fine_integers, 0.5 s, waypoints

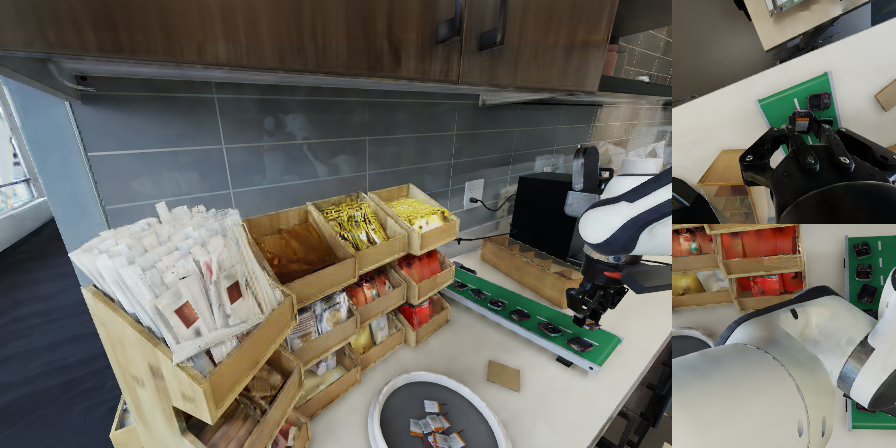R 311 -278 85, 4 0 -100, 39 92 1, 36. Camera 167 491 528, 81 -49 -32, -53 -85 -4
31058,-27760,8503,6200,30421,82,3562

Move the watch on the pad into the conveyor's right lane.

30318,-31121,5924,6139,30808,-28,6
